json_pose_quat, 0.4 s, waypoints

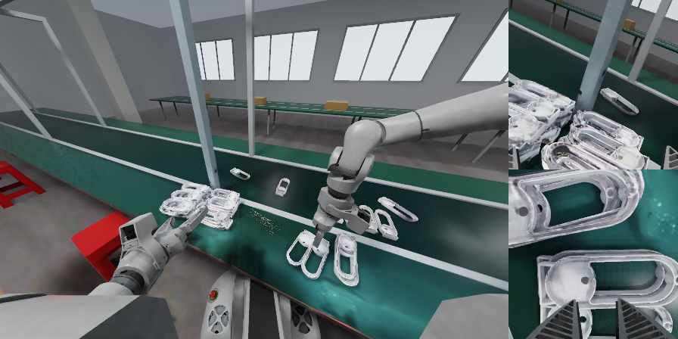R 186 -212 95, 0 0 -100, -77 64 0, 32. L 215 256 207, 94 -2 -35, 10 -95 30, 119. Base. Camera -117 26 611, 84 0 -55, 0 -100 0
{"right": {"position": [0.186, -0.212, 0.095], "rotation": [0.000, -0.423, 0.906, 0.000], "gripper": 0.032}, "left": {"position": [0.215, 0.256, 0.207], "rotation": [0.098, 0.812, 0.128, 0.561], "gripper": 0.119}, "base": [0.000, 0.000, 0.000]}

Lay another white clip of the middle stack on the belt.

{"right": {"position": [0.183, -0.226, 0.066], "rotation": [0.004, -0.427, 0.904, -0.007], "gripper": 0.033}, "left": {"gripper": 0.118}}
